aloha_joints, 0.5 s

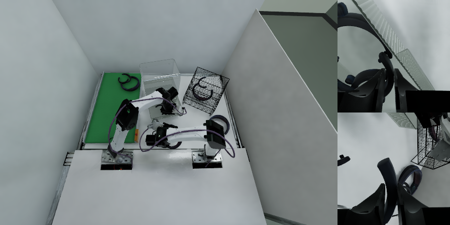R joints 81 100 74 -76 52 32, 147 -74 167, 77 -20 -61, 49 -42 76, 14. L joints -42 124 104 -60 13 61, 298 -25 88, -5 -28 -96, -95 32 -4, 10. Camera -164 1 964, 47 -4 -88, -2 -100 4
[-0.728, 2.158, 1.820, -1.054, 0.226, 1.064, 0.11, 1.411, 1.742, 1.299, -1.333, 0.913, 0.553, 0.16]

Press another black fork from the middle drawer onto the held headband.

[-0.717, 2.085, 1.984, -1.287, 0.230, 0.843, 0.00, 1.411, 1.742, 1.299, -1.333, 0.913, 0.553, 0.00]
